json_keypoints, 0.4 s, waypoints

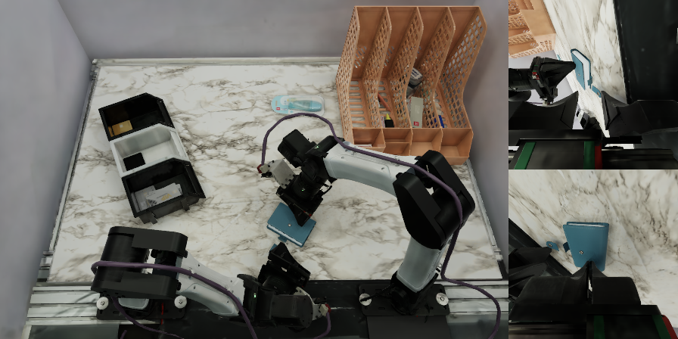R 195 -75 37, -14 30 -94, 79 -55 -29, 3. L 99 -21 42, 69 -46 -55, -48 27 -83, 49. Camera -170 43 955, 49 0 -87, -1 -100 0
{"right": {"points": [212.0, -111.4, 150.2, 186.1, -68.8, 40.5, 204.1, -81.3, 33.8]}, "left": {"points": [15.3, 34.2, 107.9, 82.1, -12.1, 13.2, 115.1, -30.6, 70.3]}}

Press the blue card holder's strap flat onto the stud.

{"right": {"points": [216.2, -111.7, 139.7, 191.1, -72.6, 28.4, 209.9, -85.5, 22.2]}, "left": {"points": [29.5, 35.2, 102.5, 98.2, -8.1, 7.6, 130.3, -28.8, 65.5]}}
